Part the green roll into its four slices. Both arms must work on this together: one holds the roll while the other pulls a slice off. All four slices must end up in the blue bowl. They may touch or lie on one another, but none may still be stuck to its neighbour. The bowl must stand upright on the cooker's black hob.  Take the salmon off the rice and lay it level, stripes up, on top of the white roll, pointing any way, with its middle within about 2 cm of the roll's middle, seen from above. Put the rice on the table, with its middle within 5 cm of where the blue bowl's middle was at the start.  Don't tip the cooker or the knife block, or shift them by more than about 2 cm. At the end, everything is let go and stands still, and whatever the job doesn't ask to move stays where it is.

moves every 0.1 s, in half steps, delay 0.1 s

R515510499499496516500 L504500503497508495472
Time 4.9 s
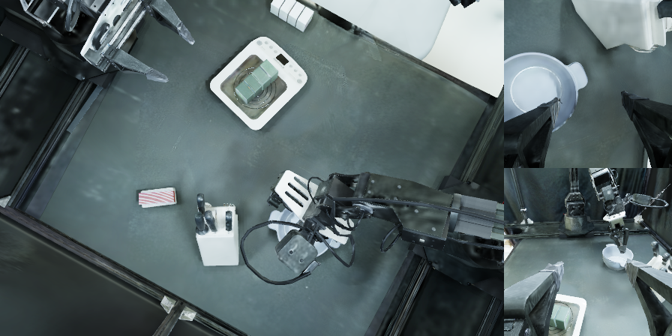C585 R473625299585504447447498415063 L515665241458589484424475560063

R531518499498492530500 L510500506495518491472
R543518500497490538500 L509496509493522490484
R548516504496488539500 L507494510493522490500
R548518509497486538500 L507492512494524492500
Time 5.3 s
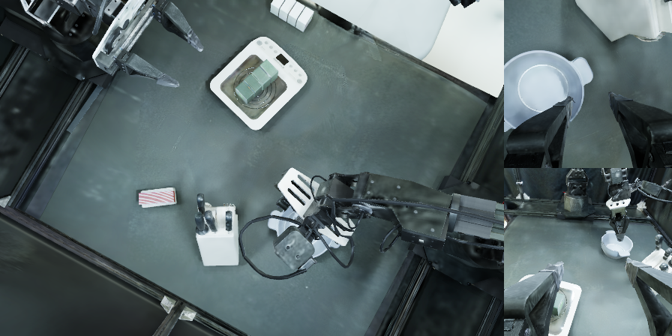C585 R477630298584520450452487413063 L517666241462591485428481567035

R546518510498486535500 L505492513494524492500
R544516511498486535500 L503490514495524491500
R542516512497484533500 L504488516495524491500
R541514514497482533500 L504488516495526491500
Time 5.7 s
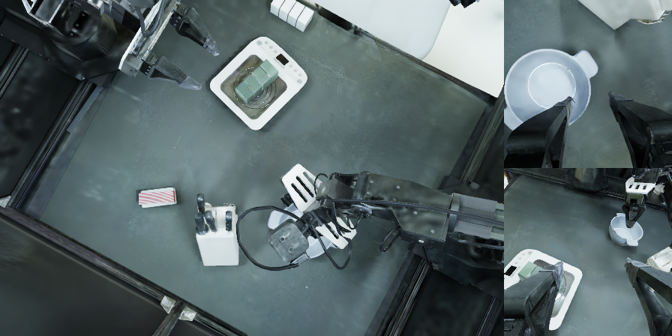C585 R484635299581539457464476410063 L520667241466593486437489577035

R539514513497482533500 L505488518495526491500
R540510515499482532500 L505488518495526491500
R538508516501480531500 L506488520495526491500
R537506519501480531500 L505490518495526491500
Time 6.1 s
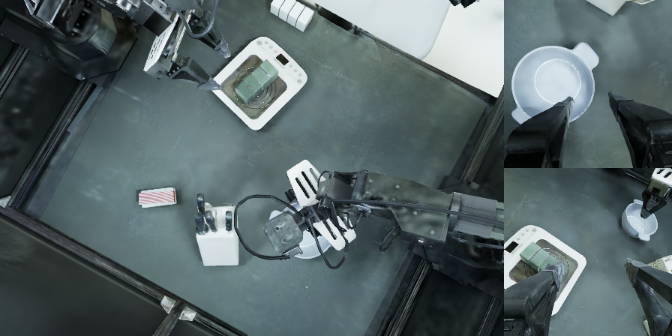C585 R489641301574557464480468407063 L522666242471595487448496586035

R535504520501480531500 L505488518496526493500
R535504522501478531500 L505488518496526493500
R532502522501476531500 L505488518498524492500
R530502523501476531500 L505488518498524492500
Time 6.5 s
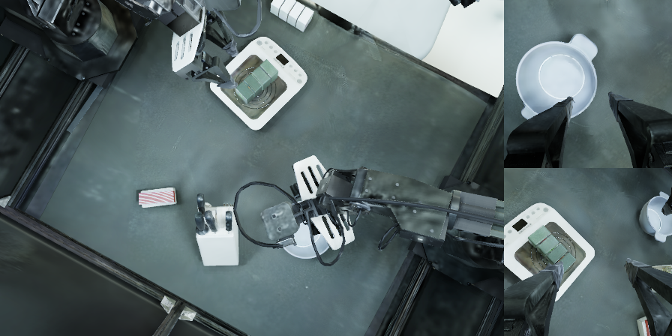C585 R494645303563573473500466406063 L524666243476596488461502592035

R530502523502476529500 L506488515498526492500
R527502524502476529500 L504488516498526492500
R526502523502476529500 L504488516498524492500
R524504524503476528500 L504490516496524493500
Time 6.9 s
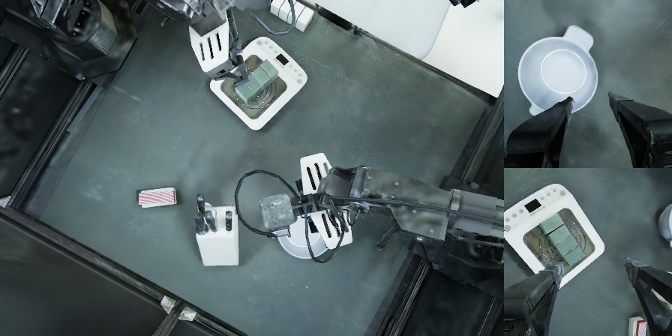C585 R497648305549585482520469407063 L527665243481598489475506597035

R524506524502476526500 L504490516498524492500
R522510525502476526500 L506492515499524494500
R522510525503476523500 L503494514499522494500
R519514524503476523500 L503496514499522494500
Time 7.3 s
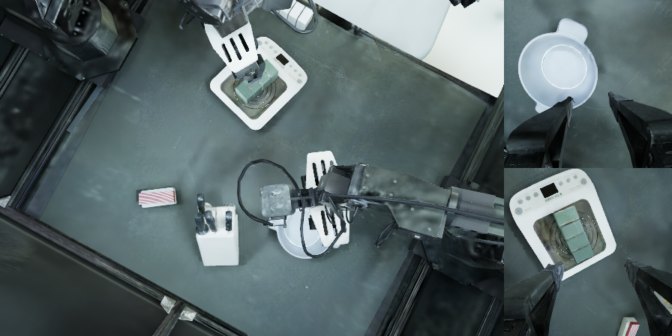C585 R499653308533594489538476411063 L529665244486598489488509599035

R520516521503476523500 L505496513499522494500
R519520519502476521500 L502500512499520494500
R517520520504478520500 L501502511500520496500
R517520520504478520500 L499506512500518496500
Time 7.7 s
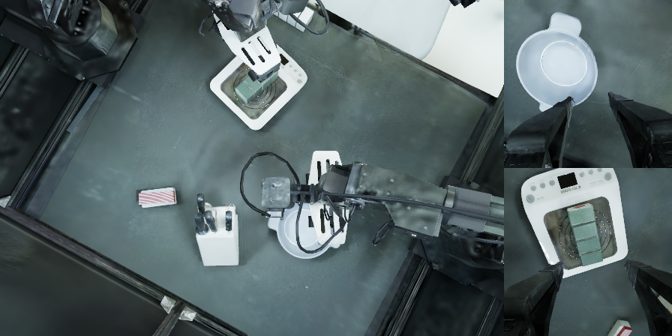C585 R501659310517598495554486417063 L530666244490599489500511599035

R515514519504478520500 L498508510501514497500
R514504518502484512500 L498506510501510497500
R510500515501488506500 L496506509500506500500
R511498512499492503500 L498508508
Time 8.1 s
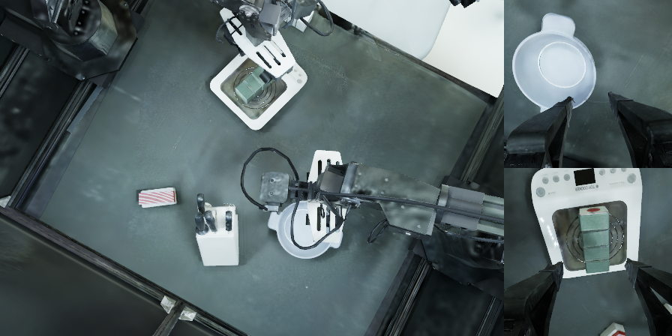C585 R502665312505600499563496422063 L530668244492599490507511599035

R510500511500492500500 L497510506
R510498511500492500500 L498510505
R510498511500492500500 L498510505
R512498510500492500500 L500510504
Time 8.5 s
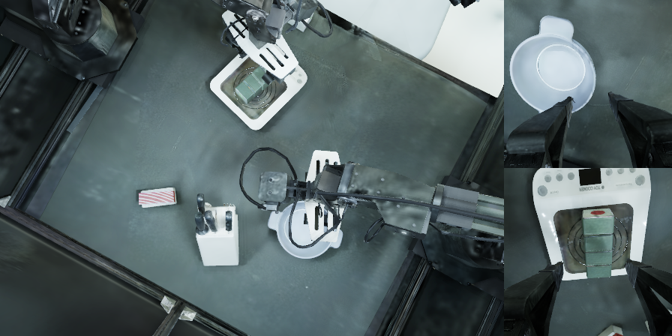C585 R502668312501600500566499425063 L530670244492599490507511599035

R510496511500492500500 L500508504
R510490511 L500506504
R510484511 L500502504
R511482508 L500500504
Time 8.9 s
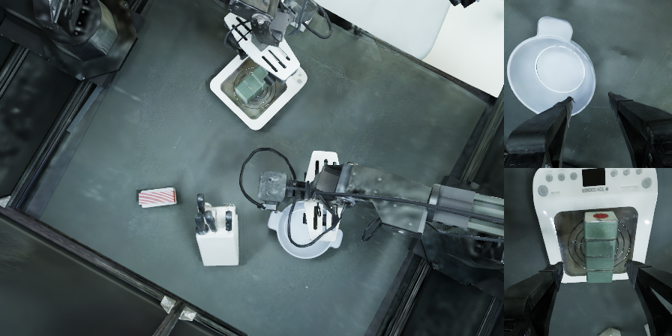C585 R502670313499600500567501426063 L530671244492599490508511599035

R509480509 L501500506
R509480509 L500500504
R509480509 L502500504
R508482507 L502500504
R506486503
R503488501
